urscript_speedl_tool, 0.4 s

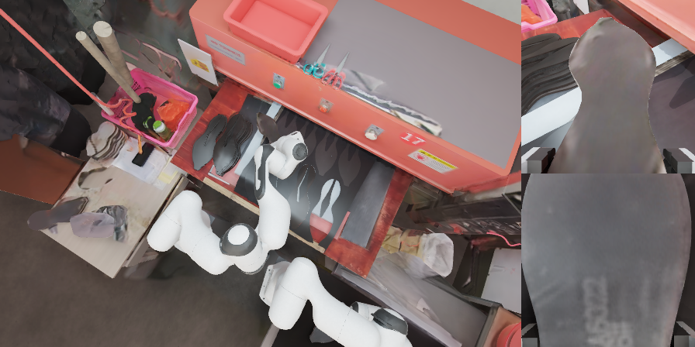R 463 1537 -467, 0 100 -1, 35 -1 -94, 77. L 82 1193 439, -26 85 45, 88 1 48, 78. Camera 1540, 0 97 23, 100 0 0

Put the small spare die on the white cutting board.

speedl(in_tool([0.000, 0.000, 0.001, 0.00, 0.00, 0.00]), a=5) # right
rq_move(0) # right
speedl(in_tool([-0.065, 0.094, -0.039, -0.06, 0.03, 0.10]), a=5) # left
rq_move(133) # left
